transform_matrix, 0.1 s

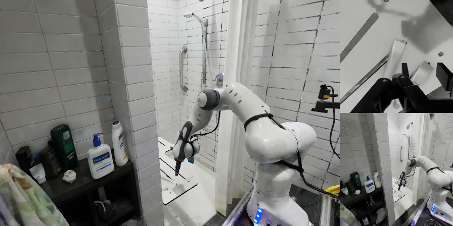R 601 -122 -183, 15 7 -99, -57 82 -3, 46. Camera -84 602 639, 67 -66 -34, -71 -70 -4
matrix: -0.805 -0.574 0.152 0.601 -0.570 0.819 0.070 -0.122 -0.165 -0.031 -0.986 -0.183; gripper: 0.046

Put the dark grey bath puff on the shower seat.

matrix: -0.543 -0.840 -0.003 0.502 -0.839 0.543 0.017 -0.096 -0.013 0.012 -1.000 -0.116; gripper: 0.047
